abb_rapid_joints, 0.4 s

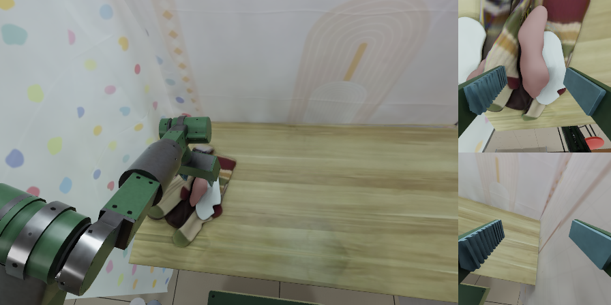R joints 146 19 -67 -139 112 83 35, 263 -469 351, 92 1 -40, 13 -95 28, 86. L joints 140 -113 -83 -81 153 51 13, 483 225 75, 1 0 -100, -16 -99 0, 76. Camera 221 16 817, 42 15 -89, 11 -99 -12
T_ROB_R: MoveAbsJ [146.4,19.2,-67.1,-138.8,111.6,83.0,35.5], vmax, fine, tool0;
T_ROB_R: g_MoveTo 85.8;
T_ROB_L: MoveAbsJ [139.8,-113.3,-83.2,-81.1,153.4,50.8,12.6], vmax, fine, tool0;
T_ROB_L: g_MoveTo 76.4;

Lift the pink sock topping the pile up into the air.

T_ROB_L: MoveAbsJ [142.4,-114.3,-81.7,-81.2,151.1,49.0,13.6], vmax, fine, tool0;
T_ROB_L: g_MoveTo 64.2;
